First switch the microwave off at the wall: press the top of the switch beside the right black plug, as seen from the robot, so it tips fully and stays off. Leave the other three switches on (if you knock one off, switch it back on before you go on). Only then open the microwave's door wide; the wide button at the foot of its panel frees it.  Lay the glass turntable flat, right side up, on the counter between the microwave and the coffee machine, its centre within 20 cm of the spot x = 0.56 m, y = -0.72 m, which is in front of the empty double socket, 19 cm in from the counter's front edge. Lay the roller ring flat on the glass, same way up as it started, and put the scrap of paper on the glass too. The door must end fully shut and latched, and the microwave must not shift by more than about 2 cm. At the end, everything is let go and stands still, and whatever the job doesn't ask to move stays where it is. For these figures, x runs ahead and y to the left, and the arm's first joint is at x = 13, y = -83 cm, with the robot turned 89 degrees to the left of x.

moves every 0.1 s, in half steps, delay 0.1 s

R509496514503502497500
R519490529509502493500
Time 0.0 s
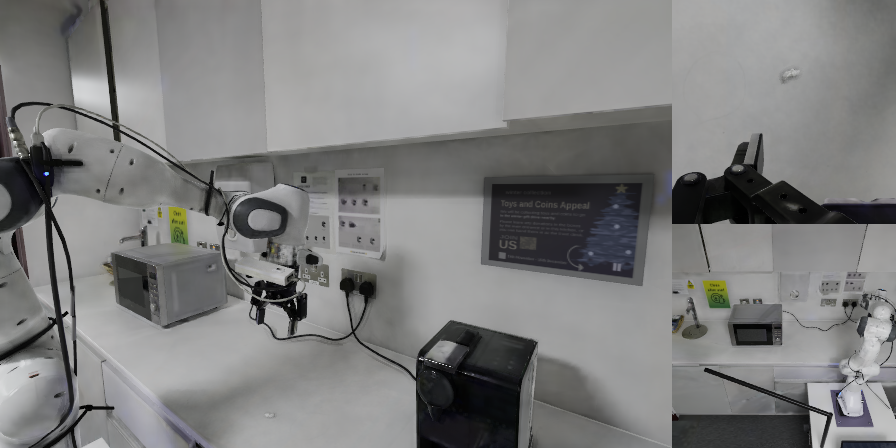C507 R460587440485599496412489546088e367501385

R545478567519506484484
R565464603530510477484
R583454633538512470472
R594448649541516467482
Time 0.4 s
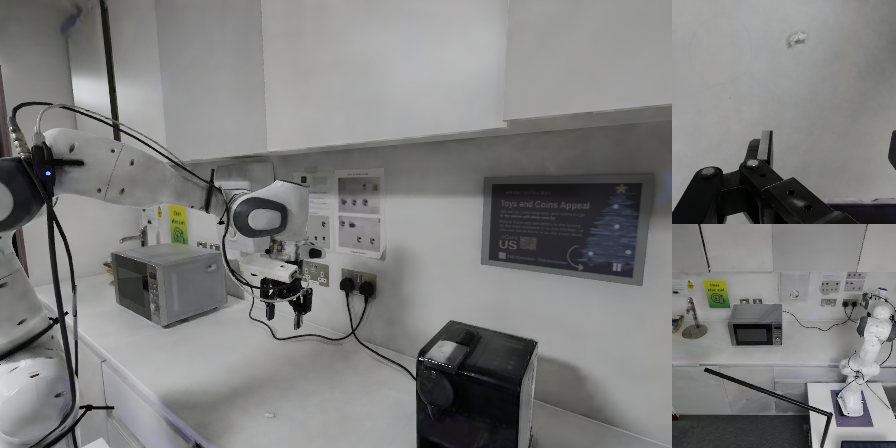C507 R466585449494600506412492546074e367501386

R600448657543518467472
R602448658545518468478
R604448657545518468474
R605448655543518467483
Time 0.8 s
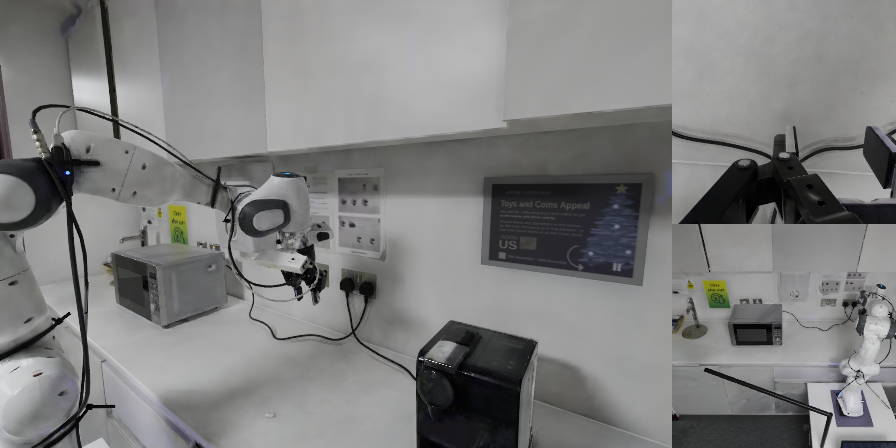C507 R480577470513595528414497551046e370501390

R604448657543516467473
R606448657545516466480
R603448654543516467477
R602452645541514467486
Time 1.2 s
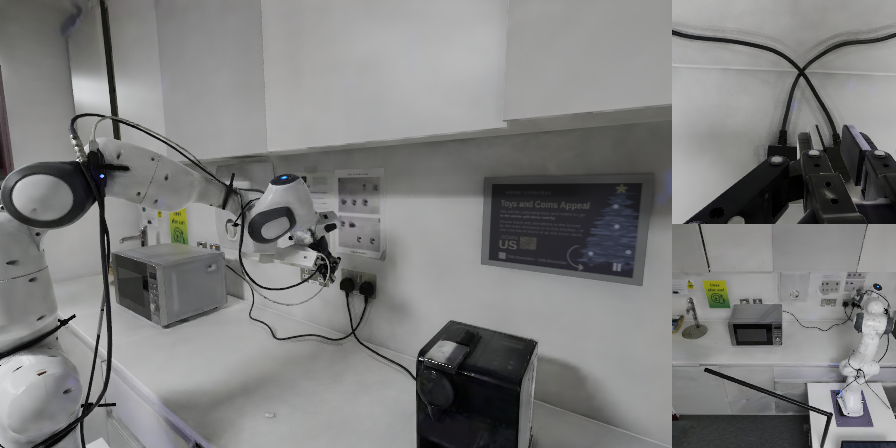C507 R494569492532583547418499558018e376502398

R583462616532510474483
R568470589523506479492
R546480552514502486500
R530482529507500492500
